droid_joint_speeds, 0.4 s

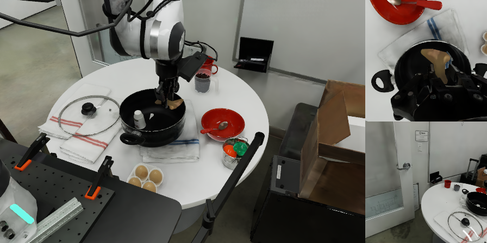R joints -45 43 28 -119 -39 152 -74, 539 -133 169, -2 2 -100, -100 8 2, 33. Camera -128 -437 753, 69 25 -68, 35 -94 1

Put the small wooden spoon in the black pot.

[0.31, 0.03, -0.22, -0.10, -0.05, 0.24, 0.51, 1.00]
